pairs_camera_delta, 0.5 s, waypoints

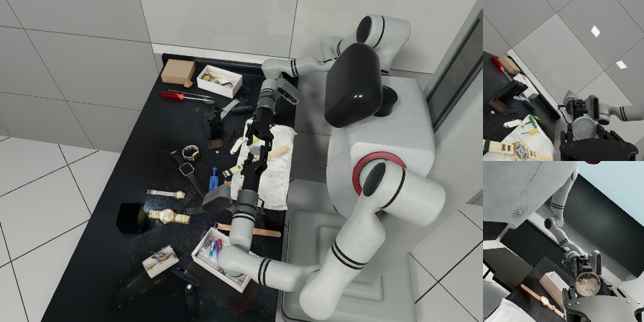R 49 -44 983, -18 80 -57, -75 -48 -44, 56. L 44 -20 966, 18 -80 57, 63 -35 -69, 48. Camera 966, 0 -58 -82

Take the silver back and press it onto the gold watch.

R: position x=+0 y=+4 z=-4 rotation rx=+0.0 ry=-0.1 rz=-0.1 grip=+1 | L: position x=+0 y=+0 z=+0 grip=-6
